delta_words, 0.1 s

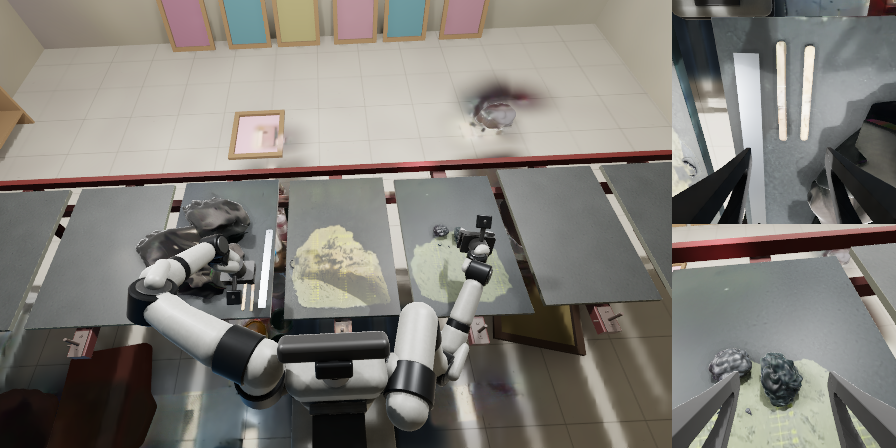R 444 1076 624, 9 50 86, 99 1 -11, 65. L -331 1099 456, 0 100 0, -100 0 -4, 53. Camera 1196, -2 85 52, 100 2 0

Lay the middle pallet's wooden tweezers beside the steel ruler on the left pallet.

R right 0 tipaway 0 open 1 L right 2 up 28 away 8 tipaway 1 open 2
